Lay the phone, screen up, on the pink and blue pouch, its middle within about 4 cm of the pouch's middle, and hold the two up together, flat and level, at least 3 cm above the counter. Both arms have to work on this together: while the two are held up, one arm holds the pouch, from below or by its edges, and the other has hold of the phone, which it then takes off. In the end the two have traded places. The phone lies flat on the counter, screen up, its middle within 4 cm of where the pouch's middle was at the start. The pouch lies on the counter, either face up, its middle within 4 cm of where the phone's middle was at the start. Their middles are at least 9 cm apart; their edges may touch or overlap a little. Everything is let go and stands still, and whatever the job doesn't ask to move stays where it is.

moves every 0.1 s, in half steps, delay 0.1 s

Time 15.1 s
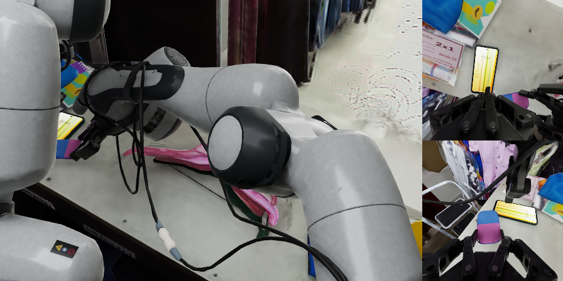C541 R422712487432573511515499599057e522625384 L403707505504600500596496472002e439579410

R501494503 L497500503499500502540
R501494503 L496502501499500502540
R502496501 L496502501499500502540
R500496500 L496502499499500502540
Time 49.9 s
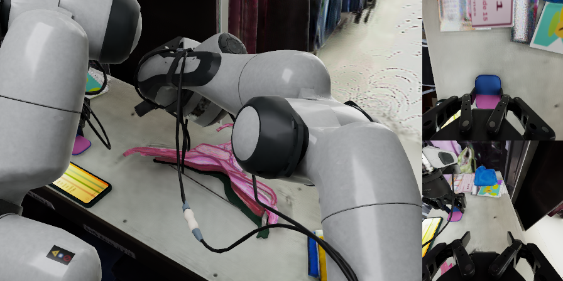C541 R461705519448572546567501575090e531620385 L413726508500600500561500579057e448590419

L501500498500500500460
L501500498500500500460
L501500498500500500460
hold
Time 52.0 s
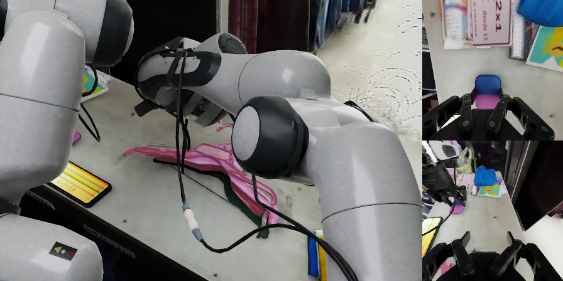C541 R461705519448572546567501575090e531620385 L406725514500600501561499579057e444593421

L493506508
L495504509
L495502509
L496502507
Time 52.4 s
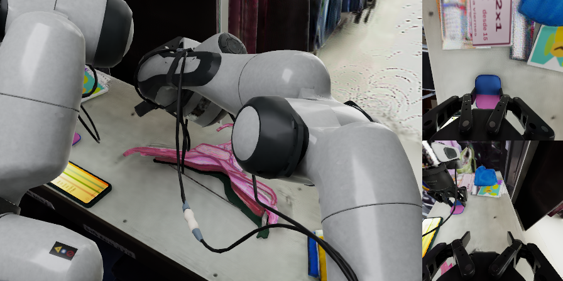C541 R461705519448572546567501575090e531620385 L406726514500600501561499579057e444594422

L496502505
L495502503
hold
hold
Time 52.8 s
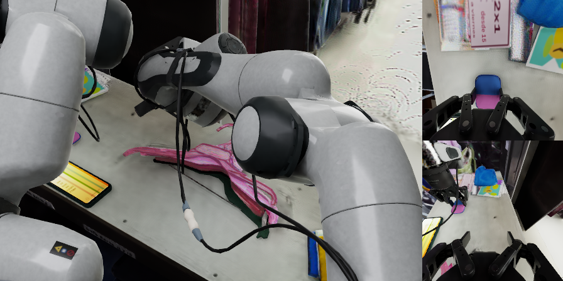C541 R461705519448572546567501575090e531620385 L406726515500600501561499579057e444595423

hold
hold
hold
hold
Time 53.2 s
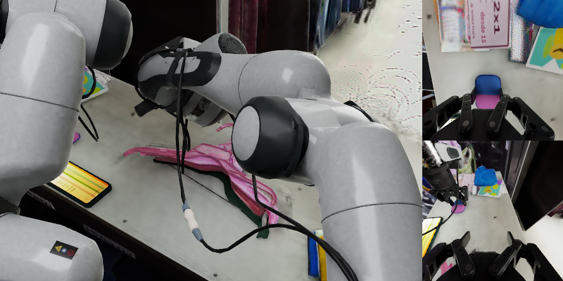C541 R461705519448572546567501575090e531620385 L405726515500600500562500579057e444595423

hold
hold
hold
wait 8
L501500498500498500534
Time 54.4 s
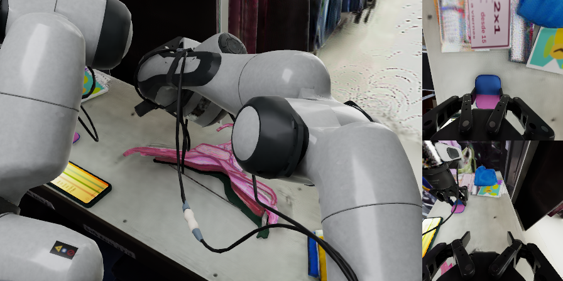C541 R461705519448572546567501575090e531620385 L405726515500600500562500579056e444595423

L501500498500498500534
L501500498500500500534
L503498499500500500525
L502498501500500500513
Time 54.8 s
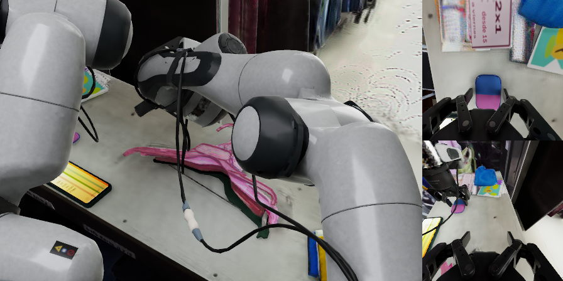C541 R461705519448572546567501575090e531620385 L405726515500600500561500579088e444595423

hold
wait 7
L502482501
L502466501
L502430501
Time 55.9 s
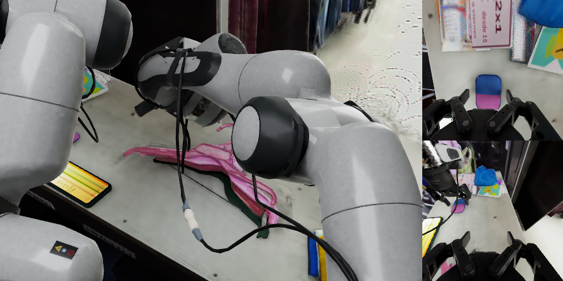C541 R462705519448572546567501575090e531620385 L405726515499600500561501579090e444594422

L503396499
L501384496
L504386493
L506412489
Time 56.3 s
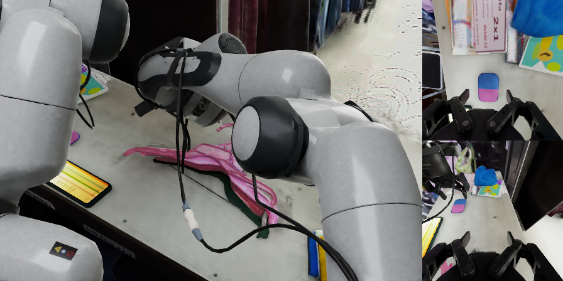C541 R462705519448572546567501575090e531620385 L405712517499600500561501579090e443590419

L504440487
L504470487
L502488486
L502496486
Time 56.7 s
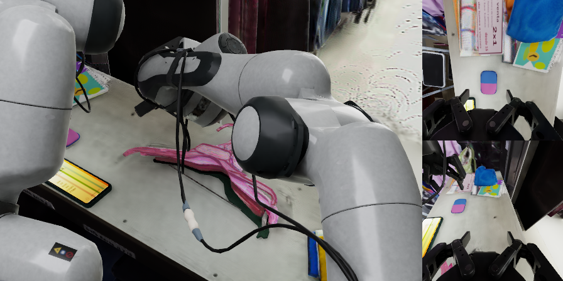C541 R462705519448572546567501575090e531620385 L405705517500600500561500579090e443586416

L502496486
L502496488
L503494491
L503494492
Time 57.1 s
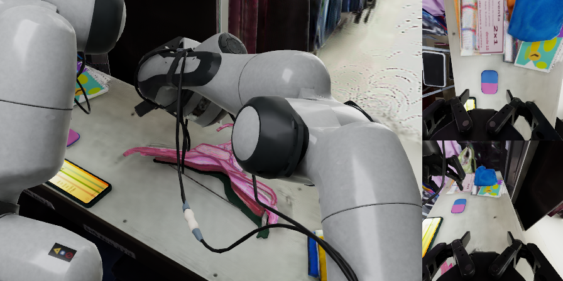C541 R462705519448572546567501575090e531620385 L405706516499600499561501579090e443585416

L504494495
L501494496
hold
hold
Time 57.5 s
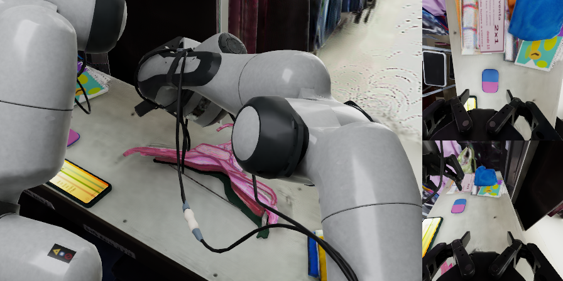C541 R462705519448572546567501575090e531620385 L405705515499600500561501579090e443585415

hold
hold
L499502502
L501502504
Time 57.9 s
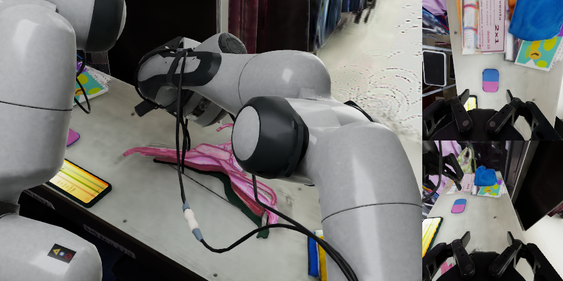C541 R462705519448572546567501575090e531620385 L405704515500600500561501579090e443584415

L501502504
L501502504
L501502504
L501502504
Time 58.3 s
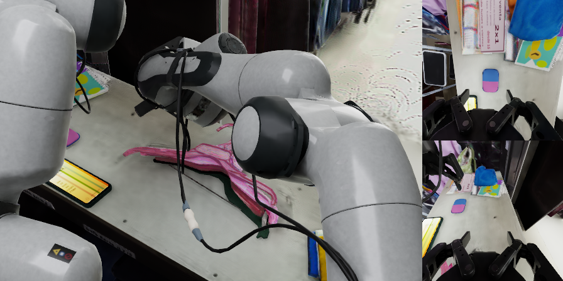C541 R462705519448572546567501575090e531620385 L405704515500600500561501579090e443584415

L501502504
L499502504
L499502504
L499502504
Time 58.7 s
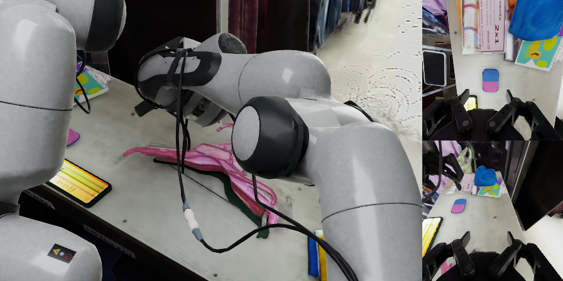C541 R462705519448572546567501575090e531620385 L405704515500600500561501579090e443584415

L499502504
L499502504
L499502504
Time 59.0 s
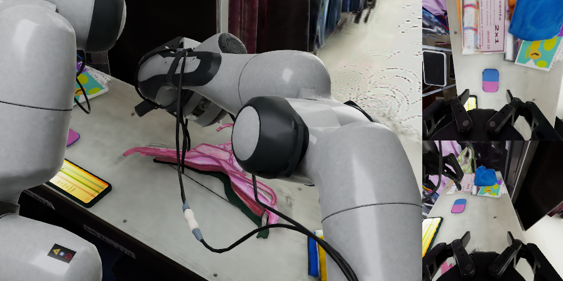C541 R462705519448572546567501575090e531620385 L405704515500600500561501579090e443584415

L499502504
L499502504
L499502504
L499502504
L499502504
done
